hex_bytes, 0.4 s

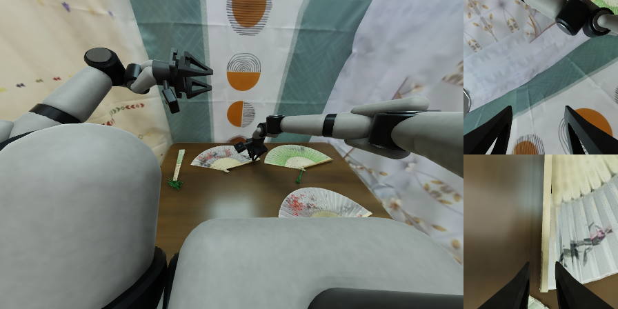R 108 490 453, -10 99 -6, -38 1 92, 24. L -66 116 408, 98 17 14, -21 89 40, 49. Base. Camera 533, 0 72 70, 100 0 0

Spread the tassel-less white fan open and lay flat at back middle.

87A70E4218077FD7F3BAC800800800800800800723800800800
